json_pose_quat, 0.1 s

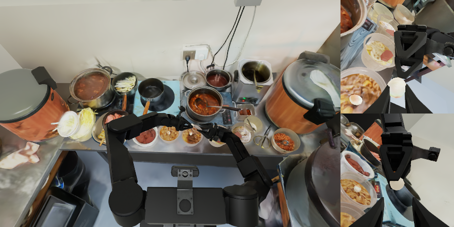R 465 -115 206, 24 96 17, 63 -28 72, 35. L 472 -59 214, -6 -93 -37, -78 -19 60, 17. Camera -86 38 1331, 50 2 -87, 2 -100 -1
{"right": {"position": [0.465, -0.115, 0.206], "rotation": [0.192, -0.307, -0.567, -0.740], "gripper": 0.035}, "left": {"position": [0.472, -0.059, 0.214], "rotation": [0.518, 0.737, -0.373, 0.222], "gripper": 0.017}}

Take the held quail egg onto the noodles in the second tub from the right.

{"right": {"position": [0.467, -0.115, 0.205], "rotation": [0.191, -0.308, -0.564, -0.742], "gripper": 0.036}, "left": {"position": [0.474, -0.070, 0.213], "rotation": [0.521, 0.736, -0.368, 0.226], "gripper": 0.015}}
